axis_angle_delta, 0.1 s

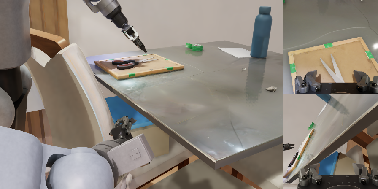R 360 -142 -24, 44 87 -24, 39 -42 -82, 69. L 451 380 61, 61 -7 -79, 2 -99 11, 78. Camera 263 -749 319, 15 92 -36, 99 -16 0

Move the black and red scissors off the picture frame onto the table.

right position: 0.0 0.9 -1.1; rotation: 0.71 0.66 0.27 1.8; gripper: 6.3
left position: -0.1 -0.6 0.0; rotation: 0.00 0.54 0.84 1.1; gripper: 7.7
